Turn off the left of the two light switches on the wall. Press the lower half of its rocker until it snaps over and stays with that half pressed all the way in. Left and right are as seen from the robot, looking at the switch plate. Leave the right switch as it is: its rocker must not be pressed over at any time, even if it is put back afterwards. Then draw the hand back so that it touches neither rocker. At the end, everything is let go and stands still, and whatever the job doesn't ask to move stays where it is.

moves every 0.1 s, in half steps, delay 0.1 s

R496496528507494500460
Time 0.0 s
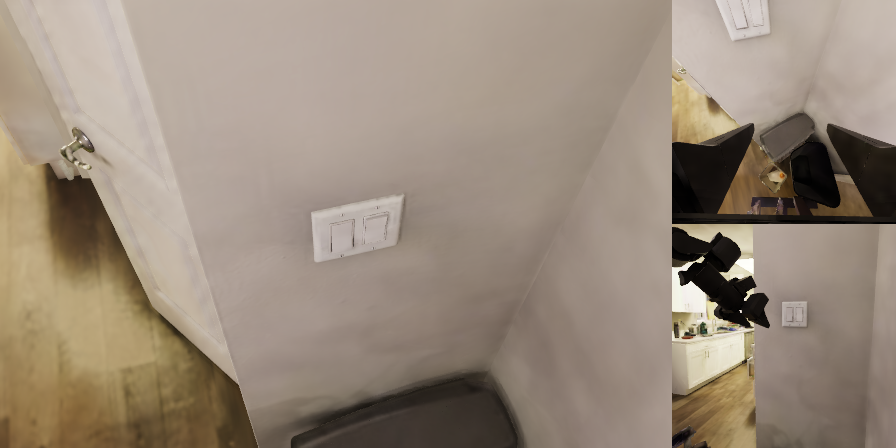C557 R513696292520563575597498476085

R493492556517488499460
R489488584524482499460
R485486595529478498460
R484486598530478500469
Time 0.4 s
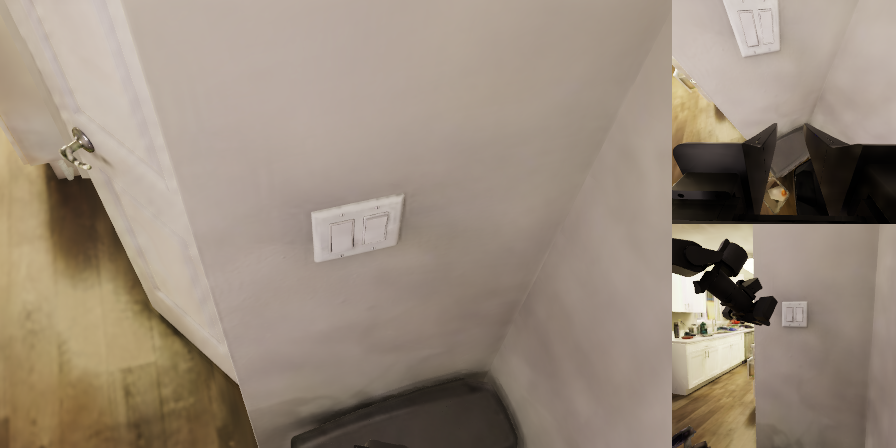C557 R512694307512551585599501486018

R484486598530478500482
R483488599530478500500
R480488599530478500500
R480486596530480500500
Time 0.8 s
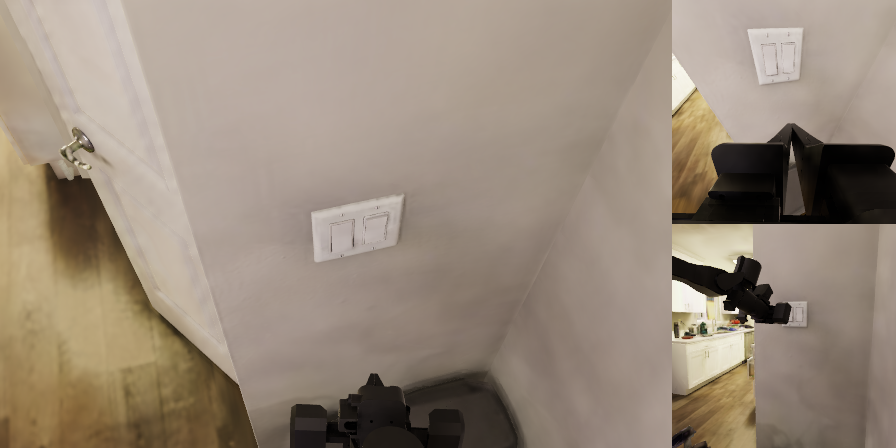C557 R509693327498533595600502501000

R480488596529480498500
R480490586526480498500
R483492576523482500500
R489494541513490500500
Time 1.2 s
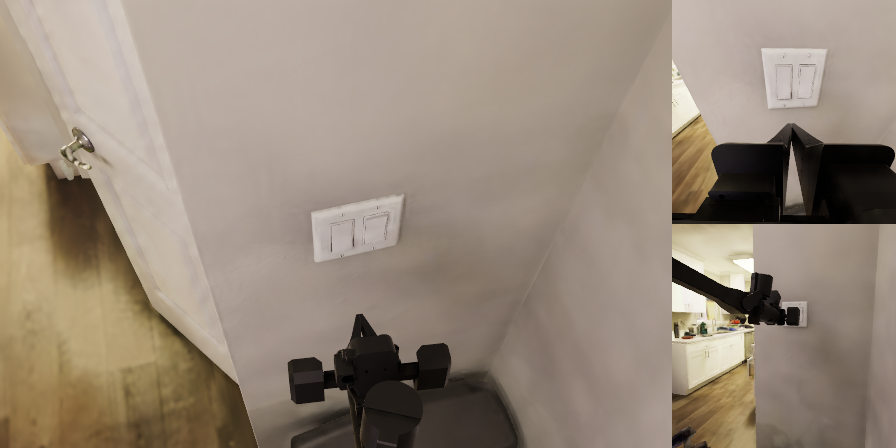C557 R505692345486515598599500514000

R497498512
hold
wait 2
R497496522
R494492545
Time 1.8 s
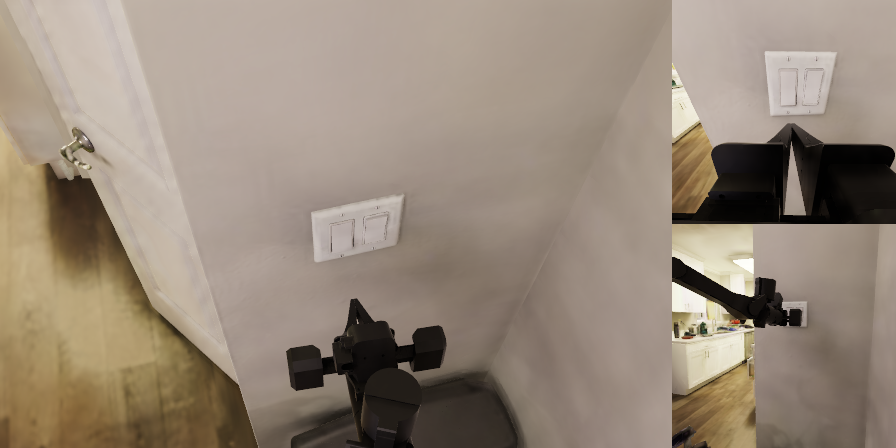C557 R504692348484513598599500516000

R490494563
R490496569
R490496559
R491498545
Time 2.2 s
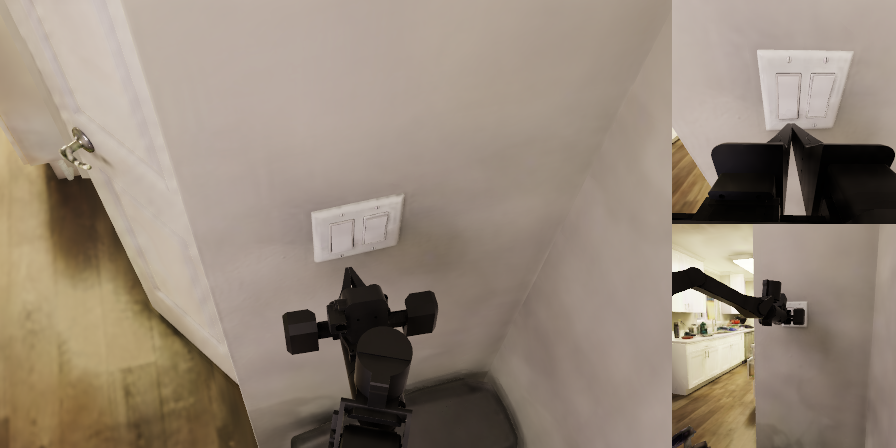C557 R502691360484514598599500516000

R492500529
R496502521
R497502512
R499500508
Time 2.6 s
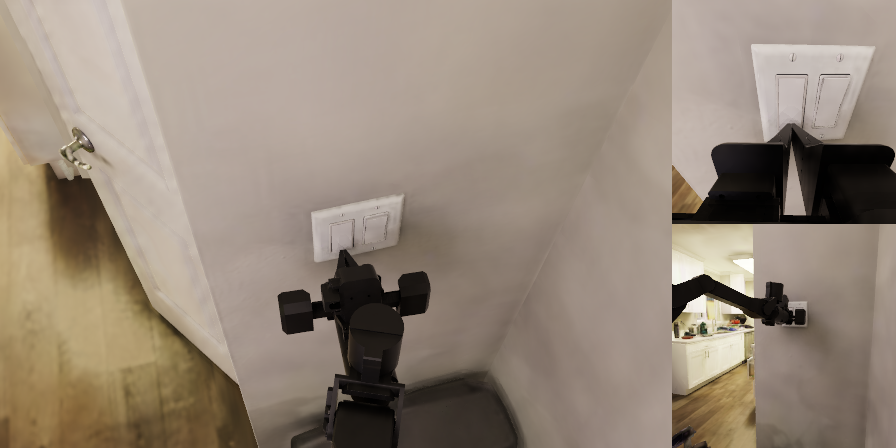C557 R501692365484514598599500516000

R499500506
R498500507
R499500506
R498500507
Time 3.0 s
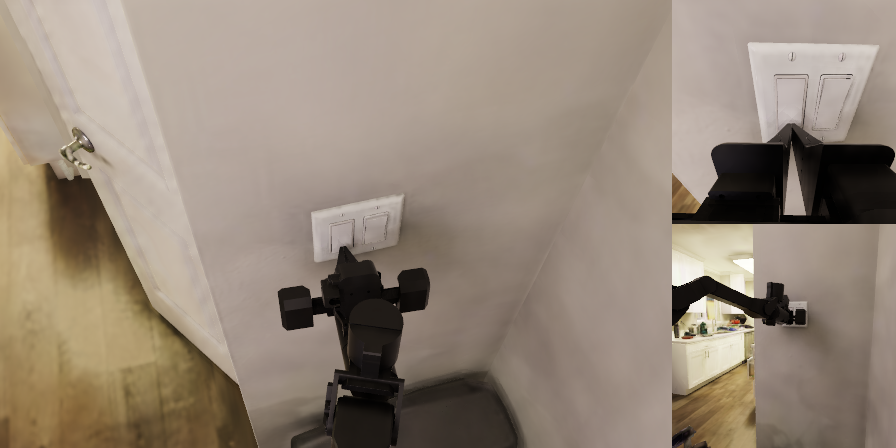C557 R501692366484514598599500516000

R498500507
R496498508
R499498506
R499498506
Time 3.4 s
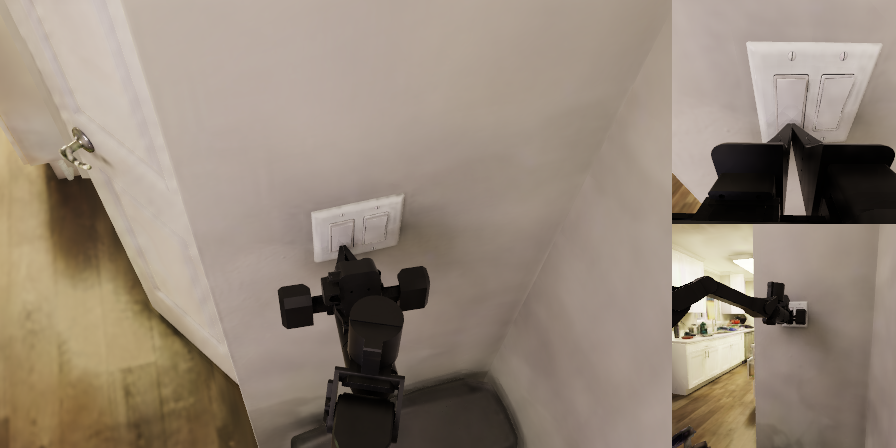C557 R501692366483515597599500517000

R496500505
R496500505
R496500505
R496500505
R496500505
R496498505
R496500505
R496500505
R496500505
R496498505
R496498505
R502498486
R506498465
R513502445502500499540
R516500432500500500540
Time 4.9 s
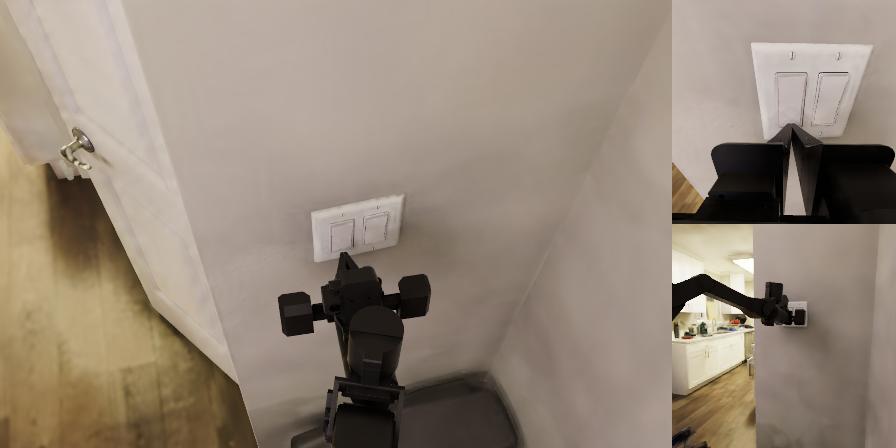C557 R502692361484514598599500516008

R516500435500500500540
R513500442500500500540
R510498457500500500540
R507502470500500500530
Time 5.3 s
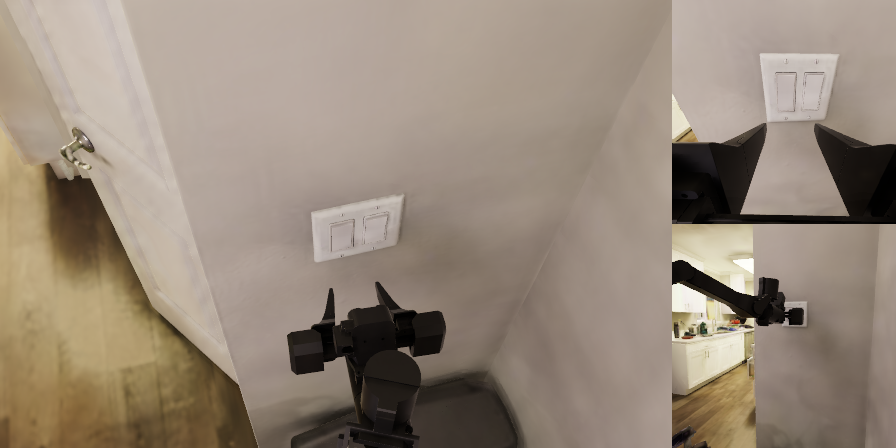C557 R505691349484514598599500516076

R505500486500500500509
hold
hold
hold
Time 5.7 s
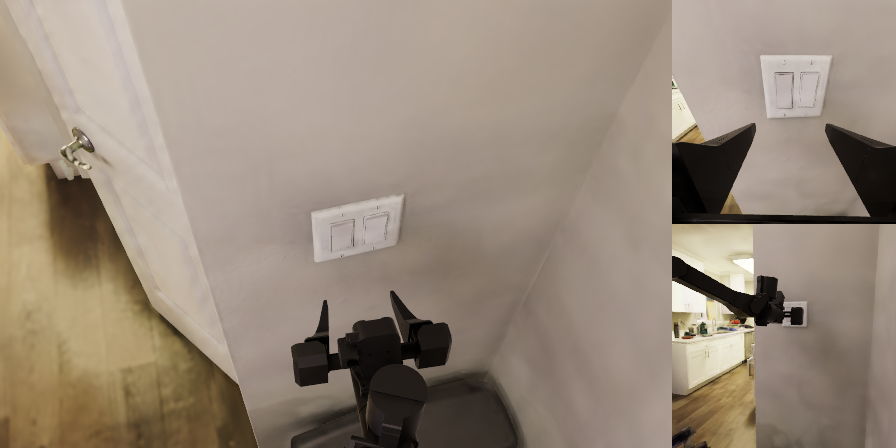C557 R506691347485514598599501515081

hold
hold
hold
hold
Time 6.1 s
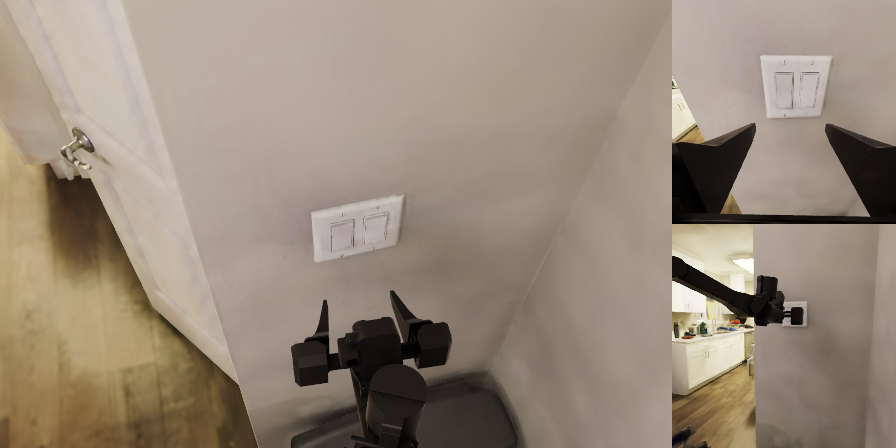C557 R506691347485513598599500516081

hold
hold
hold
hold
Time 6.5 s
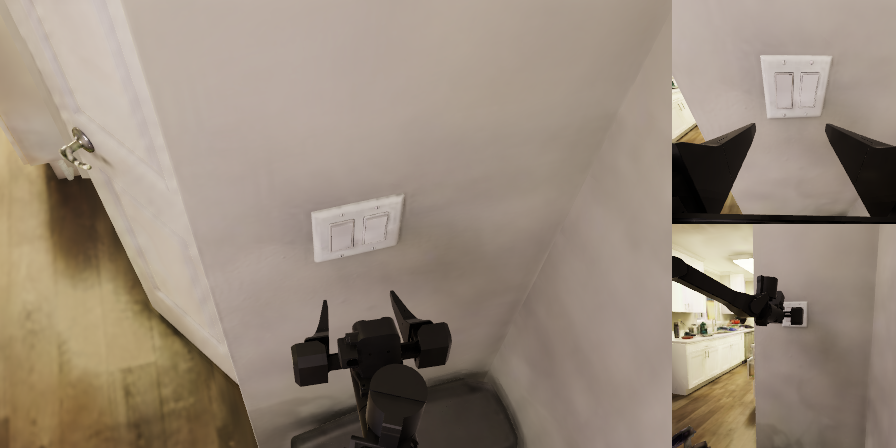C557 R506691347485514598599500516081

hold
hold
hold
hold
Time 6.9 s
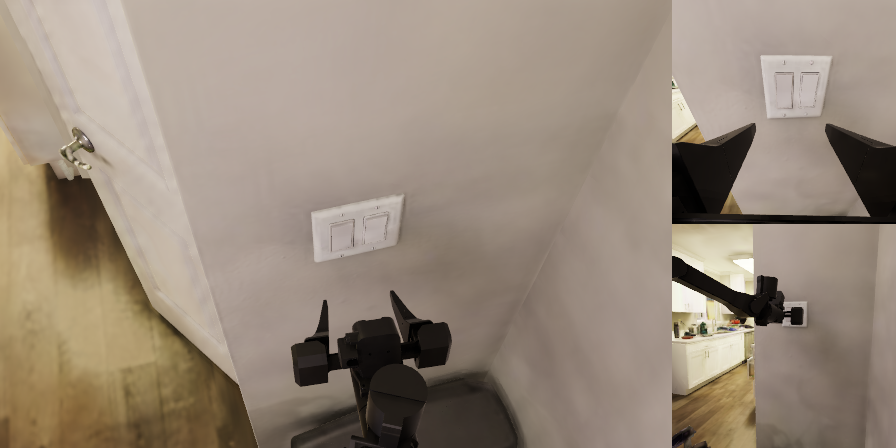C557 R506691347485513598599500516081

done
